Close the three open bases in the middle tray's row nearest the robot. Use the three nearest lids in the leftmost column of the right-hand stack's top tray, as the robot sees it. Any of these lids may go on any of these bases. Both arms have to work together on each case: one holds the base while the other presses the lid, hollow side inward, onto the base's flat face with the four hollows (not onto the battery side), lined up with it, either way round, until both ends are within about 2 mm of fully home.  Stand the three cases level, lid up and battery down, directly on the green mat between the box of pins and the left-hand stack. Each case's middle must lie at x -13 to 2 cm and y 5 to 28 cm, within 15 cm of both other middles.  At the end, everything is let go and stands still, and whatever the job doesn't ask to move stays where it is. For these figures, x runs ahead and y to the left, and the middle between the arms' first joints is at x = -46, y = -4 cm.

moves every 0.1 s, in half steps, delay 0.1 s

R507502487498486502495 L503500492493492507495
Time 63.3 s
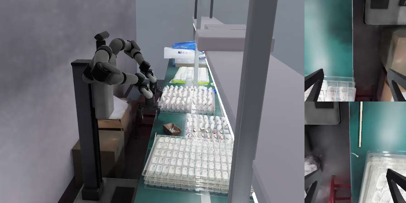C520 R496674645503600500600497491089e436587596 L501675734499600500400499509089e455588795

R516500474494470505495 L509500485485486512495
R516502462493468509490 L515500484483484512493
R520496462493468507490 L506504483481484514500e508500497
R521496464493466507490e501476506 L506504483481482514500e508496495
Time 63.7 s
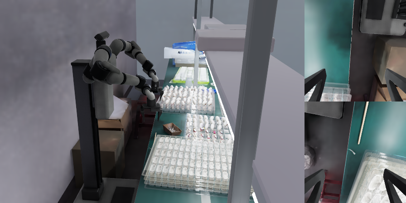C520 R498676641497600497599503514075e435585596 L502675731490599488401489499080e456589795

R521496464493466507490e503480508 L514498482483484512500
R523494466492466505490 L518494478481486512500
R521494472493466507490 L514498479481484512500
R525494467493466507490 L506504479481482516500
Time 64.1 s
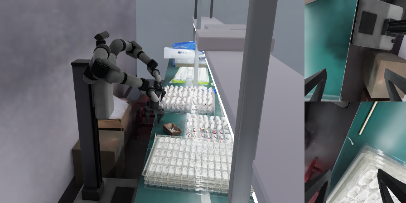C520 R501677634492599491592510538060e436583597 L504674728483595474403479488080e458590795

R525494467492466505490 L510504479481484514500
R523496468492466505490 L514502481481484512500
R523496470495466507490 L510502481481484514500
R523496470495466507490 L510500479481482514500
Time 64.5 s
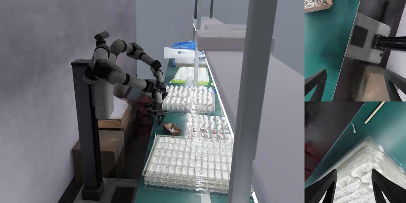C520 R506677627491598485579516559043e438584597 L506674724478589459408467480080e459593795

R521496470493466507490 L510500479481482514500
R519500470493466507490 L512502479479484514500
R521500470495466507490 L512502481481484512500
R519502470495466507490 L510500479481484514500e506512497
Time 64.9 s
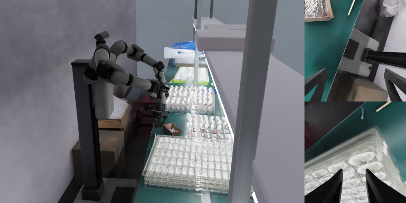C520 R509677621491597479563522574029e441585598 L507674721475581447414457474080e459596795

R519502470493466507490 L512500479481484514500
R514510475495466509490 L514500481481482512500
R510516479495466509491 L512500479481482512500
R504522481495466507493 L512500481481482514500
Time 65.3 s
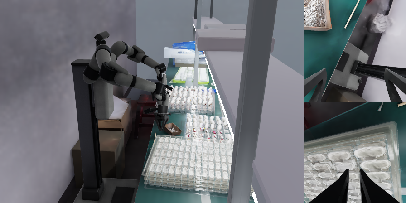C520 R512679613491595470538531587010e446589599 L509673716475569432423443470080e460599795

R505524487497468506495 L512500483481484512500
R503514494498482504495 L509502487489490507500
R504514498500488502500 L509502489491492507500
R504514498500486500500 L511498487489490507500
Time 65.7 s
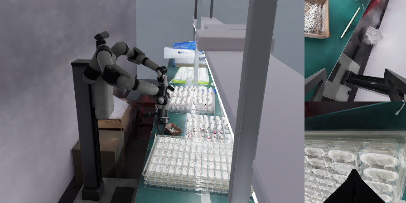C520 R512683611493594466522534591000e449592600 L511673714477561424430435469080e460602795

R504516496500488502500 L509500489489490507500
R502508498500492502500 L505502491492494505500
R506504501 L507500493492494503500
R504504504 L507498491492492503500
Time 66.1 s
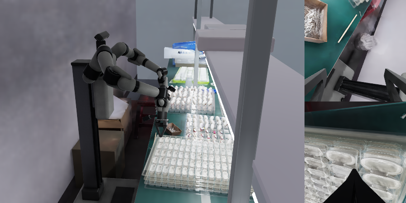C520 R512686610494593465516536592000e449594600 L512673712478555419435430470080e461604794

R502508504 L507502493494492505500
R504508502 L508502495494494505500
R504508502 L510500495492494505500
R504506504 L507500493492494503500
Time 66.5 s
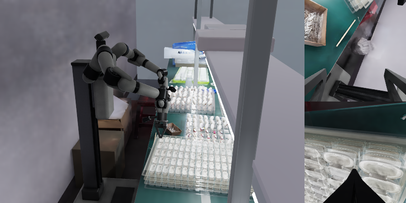C520 R511688610493593465515536592000e450595600 L513673711480551416439427470080e461605794

R506502503 L504500496
R506498501
R506496501
R506496501 L504500500
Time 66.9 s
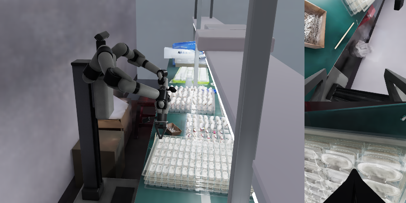C520 R511689610493594465515535592000e450595600 L513673710481549415440426471080e460606794

R506496501 L504500500
R504496502
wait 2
R502506504
R503514508502504498500
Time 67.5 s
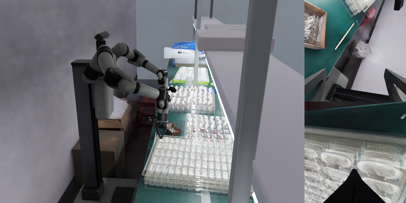C520 R512689611494594465516535592000e450596600 L513673710482549415440426471080e460606794

R501520508
R496522504
R498514502
R498512500
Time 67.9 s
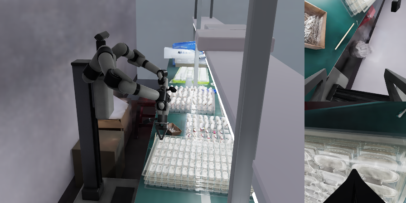C520 R512692612494594466518534592000e451597601 L513673710482549415440426471080e460606794

R500512500
R498512500
R498512500
R500514502
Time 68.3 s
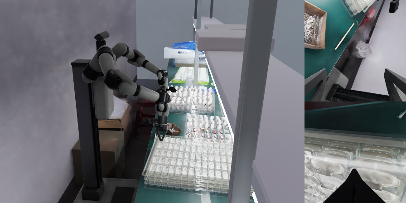C520 R512693612494594466518534592000e451598601 L513673710482549415440426471080e460606794

R500512502
R498508502
R498510502
R498508502
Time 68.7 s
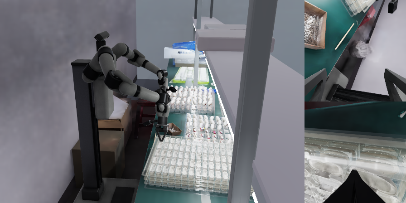C520 R513694611495594466518535592000e451599601 L513673710482549415440426471080e460606794

R496508504
R497506506
R497506506
R497506506
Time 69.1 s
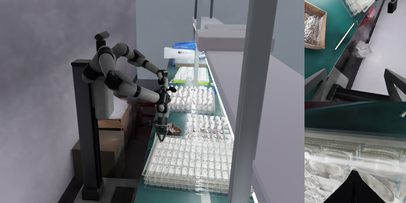C520 R513695611494594466518535592000e451599601 L513673710482549415440426471080e460606794

R497506506
R496506504
R496506504
R496506504
R498504504
R498504504
R496504504
R496504504
R498504504
R498504504
R498504504
R501504510 L501500492494496505500
R504504516 L502500484491490509500
R504504520 L502502480487488511500
R507504525 L500502478485488510500
R509502531 L502502480487488509500
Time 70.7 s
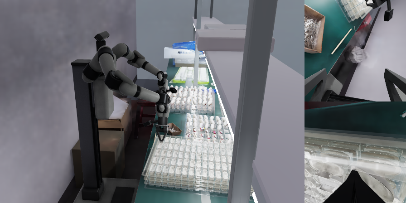C520 R513695611494593464518536591000e452600601 L514673707486541410447420472080e460609794

R512502537 L502502480487490511500
R512504543 L502500478487490511500
R515502549508498499500 L502500478487488509500
R515502553510498499500 L502500478485488510500
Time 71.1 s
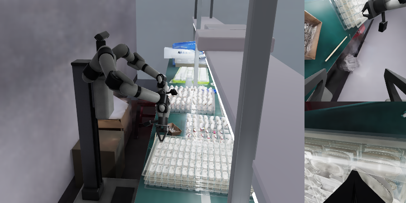C520 R512695611492592462519539590000e452600602 L515673704490533406454415475080e460612794

R515502555510496497500 L500502478485488512500
R515498549510496497500 L500502478487488511500
R512494541510496497500 L500502480487488511500
R512484539512496497500 L500500480487490509500
